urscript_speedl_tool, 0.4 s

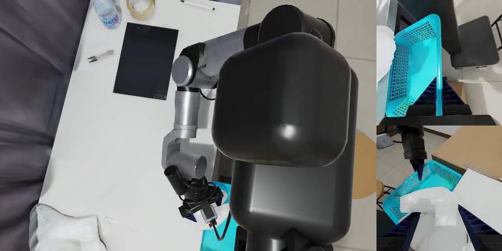R 67 1039 -148, 33 69 -64, -89 0 -46, 89. L 218 1118 -229, -24 75 61, 89 43 -17, 12. Camera 1059, 0 99 16, 100 0 0

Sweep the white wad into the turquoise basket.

speedl(in_tool([0.037, -0.044, 0.038, 0.00, 0.00, 0.00]), a=5) # right
rq_move(36) # right
speedl(in_tool([0.000, 0.000, 0.000, 0.00, 0.00, 0.00]), a=5) # left
rq_move(255) # left
